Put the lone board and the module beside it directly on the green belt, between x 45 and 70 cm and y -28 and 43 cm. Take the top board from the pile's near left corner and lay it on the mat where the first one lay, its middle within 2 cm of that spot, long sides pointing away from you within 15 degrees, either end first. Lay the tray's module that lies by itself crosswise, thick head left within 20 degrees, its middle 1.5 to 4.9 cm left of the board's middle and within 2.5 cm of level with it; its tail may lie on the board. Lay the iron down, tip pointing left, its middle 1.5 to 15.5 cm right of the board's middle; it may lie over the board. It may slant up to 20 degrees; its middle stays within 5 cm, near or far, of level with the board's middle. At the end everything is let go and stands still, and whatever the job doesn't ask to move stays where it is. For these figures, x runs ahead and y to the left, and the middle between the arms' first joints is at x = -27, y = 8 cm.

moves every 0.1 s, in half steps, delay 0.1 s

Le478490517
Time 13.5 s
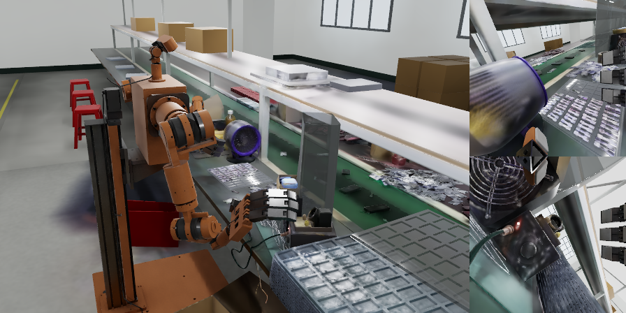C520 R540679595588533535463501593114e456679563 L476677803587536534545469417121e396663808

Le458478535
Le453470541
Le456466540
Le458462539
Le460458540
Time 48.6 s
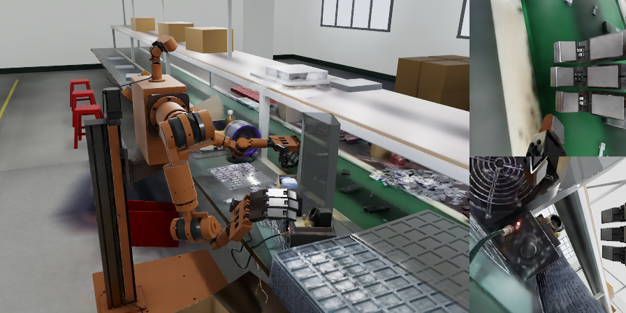C520 R540679595588533534463501593114e456679563 L574709778481598499547510588014e440652780

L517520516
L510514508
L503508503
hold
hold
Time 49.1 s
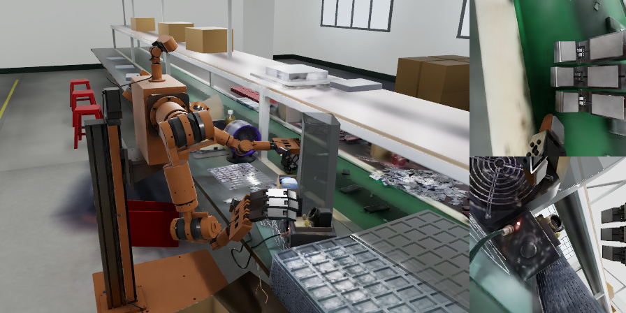C520 R540679595588533534463501593114e456679563 L577713781480598500547510588014e446646779

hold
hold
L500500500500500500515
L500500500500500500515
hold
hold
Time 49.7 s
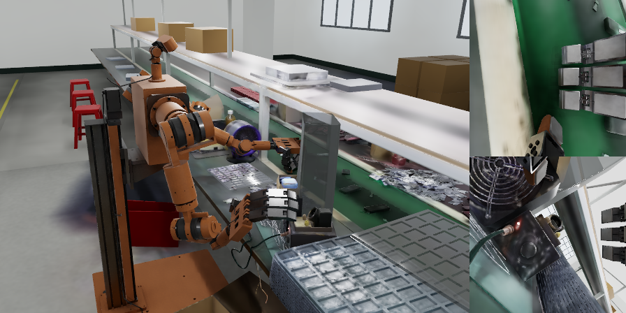C520 R540679595588533534463501593114e456679563 L577713781481598499547510588029e446646779

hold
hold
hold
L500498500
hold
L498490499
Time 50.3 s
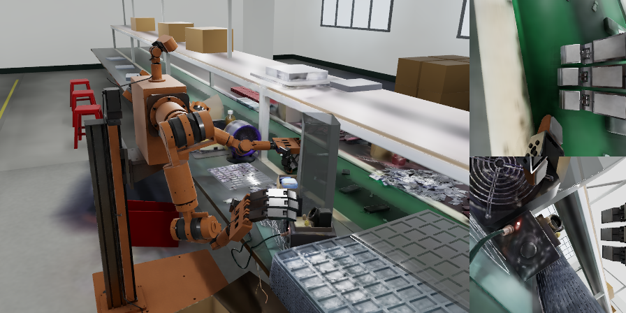C520 R540679595588533534463501593114e456679563 L577713781481598501547509588028e446646779

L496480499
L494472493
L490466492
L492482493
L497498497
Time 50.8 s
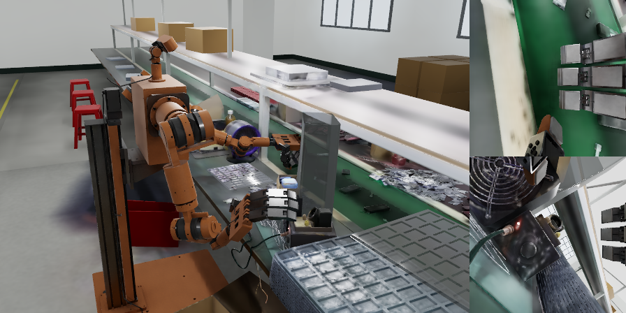C520 R540679595588533534463501593114e456679563 L576707779481598501548508587028e442650780

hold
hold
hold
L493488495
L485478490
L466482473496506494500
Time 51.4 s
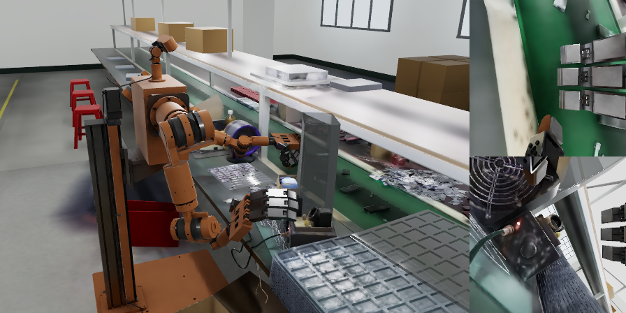C520 R540679595588533534463501593114e456679563 L574705778480598502548508588028e439653781

L448488462494510489500
L422492453493514486500
L405492440492518484500
L397498439496518488500
L395500438499518491500
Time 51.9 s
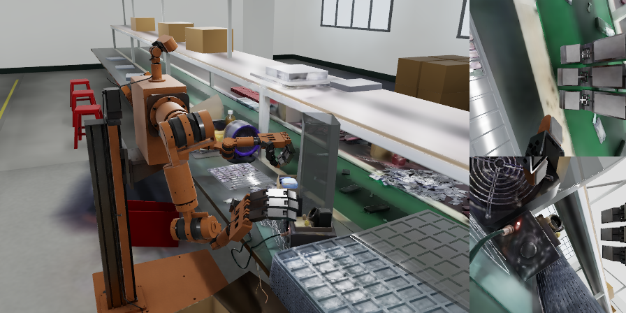C520 R540679595588533534463501593114e456679563 L556700766492600496559507581028e420663788

L411502447500514496500
L428504458504512500500e441514508
L454502471502508501500
L470504479
L467502480502504501500
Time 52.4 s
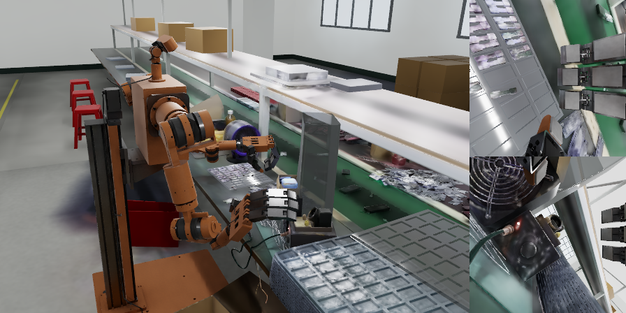C520 R540679595588533534463501593114e456679563 L537701753495600498568505573028e403667794

L456502471504508501500
L434504456504512501500
L414508441506516502500
L401510436508518501500
L396512432506520502500
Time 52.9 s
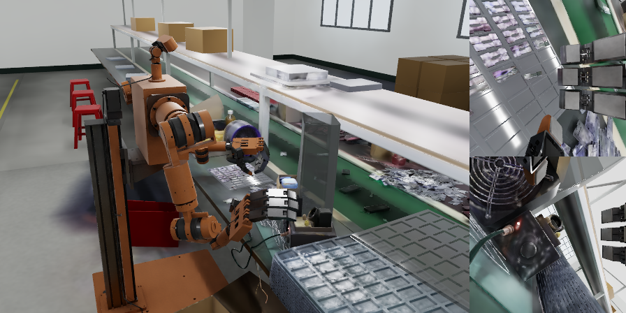C520 R540679595588533534463501593114e456679563 L521701743494600503575502566028e393667796

L407510441506518502500
L423510451506516500500e455496505
L447516466504510500500e468500498
L464522472
L480522481
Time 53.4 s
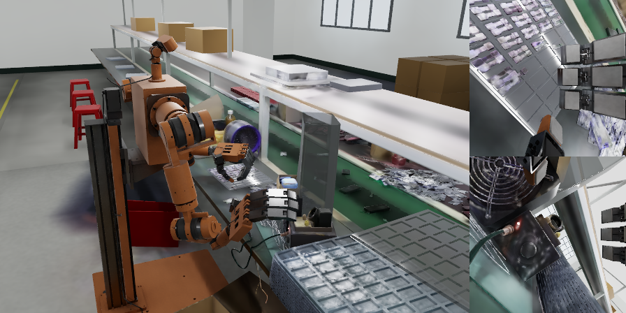C520 R540679595588533534463501593114e456679563 L501705729494599508583500556028e381666798

L489524489
L494514493
hold
hold
hold
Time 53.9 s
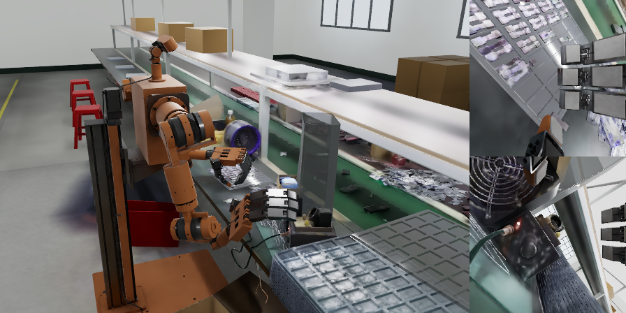C520 R540679595588533534463501593114e456679563 L498709727494599509583500556028e380667797

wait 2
L499502497
L497502497
hold
L498502499
L497502497
L497502497
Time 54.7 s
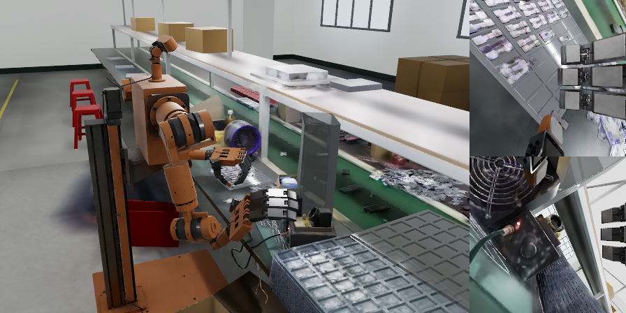C520 R540679595588533534463501593114e456679563 L498709727494599509583500556028e380667797

hold
L500502500
L502504501
L503504499
L503504499
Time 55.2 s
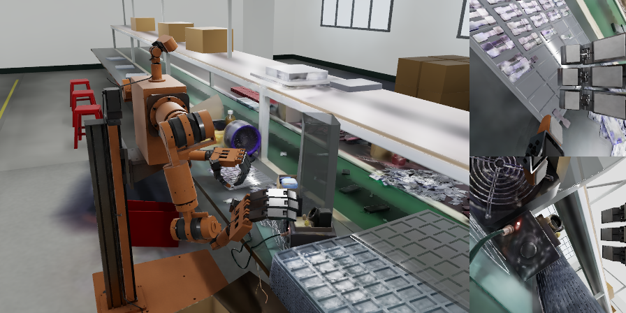C520 R540679595588533534463501593114e456679563 L497710726494599509583500556028e380667797

L503504499
L503504499
L501504498
L503504499
L503504499
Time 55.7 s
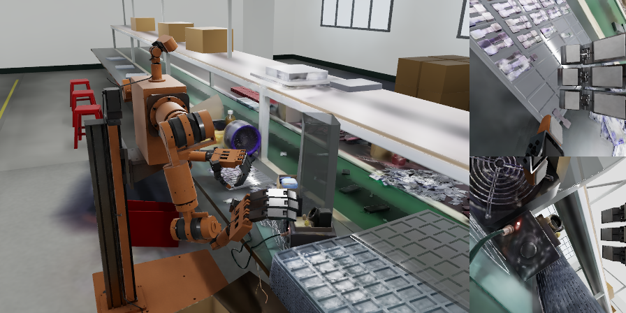C520 R540679595588533534463501593114e456679563 L498711726494599509583500556028e381667796

L503504499
L500500500
L500500500
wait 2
L502502501
L504502500
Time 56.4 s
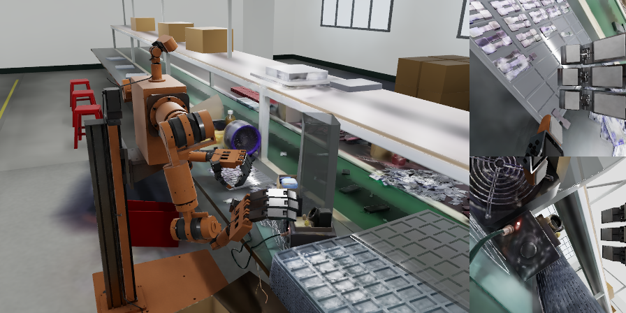C520 R540679595588533534463501593114e456679563 L499711726494599508583500556028e381668796

L503504499500502500494
L500504500500502500494
L499504502
L500504500
L500504500
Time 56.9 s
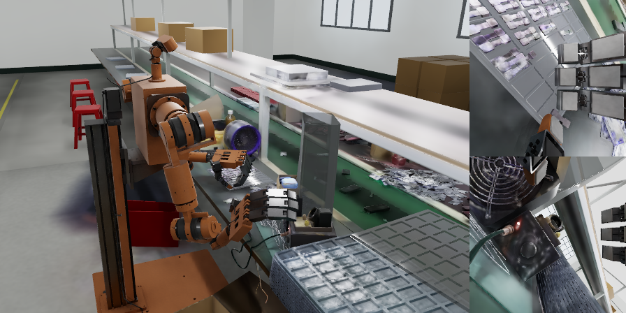C520 R540679595588533534463501593114e456679563 L499712725494600508583500555022e382667797

L500504500
L500504500502500501492
L499504502502500501492
hold
hold
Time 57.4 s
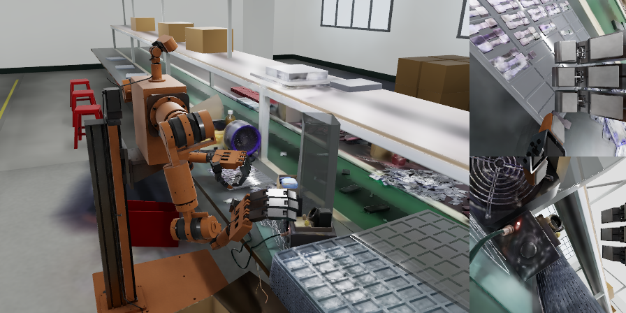C520 R540679595588533534463501593114e456679563 L499712725495599509583500555013e382667797

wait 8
L500498500
L500496500
L500494500
L500494500
L500494500
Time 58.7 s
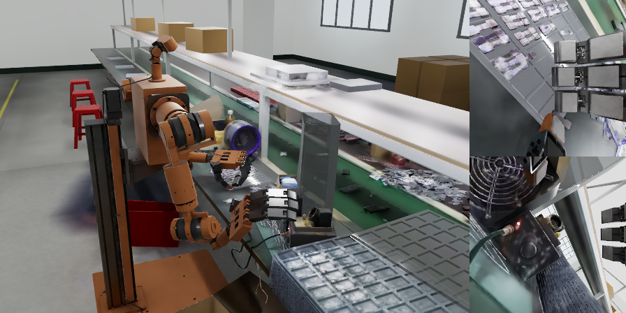C520 R540679595588533534463501593114e456679563 L499712725494599510584499555013e382667797

L500492500
L501496498
hold
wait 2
L500496500500500500516
L500494500500500500516
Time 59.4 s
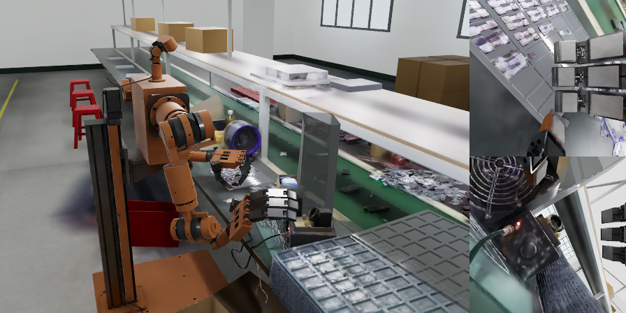C520 R540679595588533534463501593114e456679563 L498711725494599509584500555019e382668796

L501494496
L503496493
L508498486500492500500
L512500481500486500500
L509502478497484501500
